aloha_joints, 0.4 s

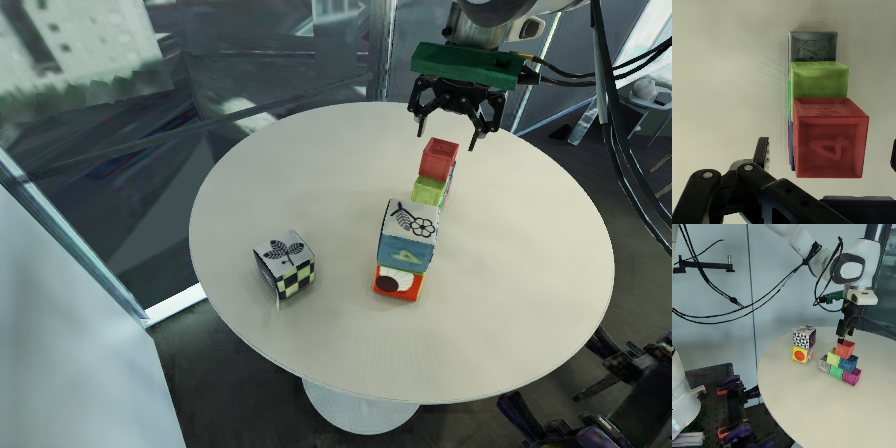R joints 6 20 -8 -106 5 126 60, 638 -9 181, 0 1 -100, 88 48 1, 87. Camera 316 435 504, 58 -37 -72, -55 -84 -1
[0.112, 0.350, -0.139, -1.854, 0.083, 2.192, 1.044, 0.99]

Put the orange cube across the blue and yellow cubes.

[0.120, 0.190, -0.147, -1.905, 0.039, 2.077, 1.066, 1.00]
